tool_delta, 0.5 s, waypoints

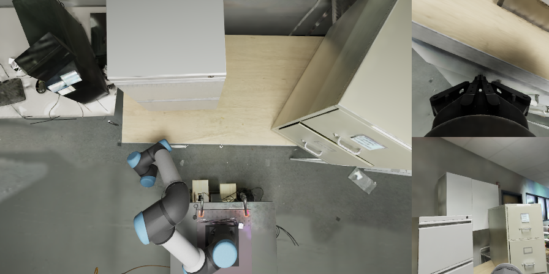R -284 1584 47, 4 73 68, 92 -29 25, 1. Camera 1502, 0 100 6, 100 0 0

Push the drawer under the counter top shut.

R496499493500500500513
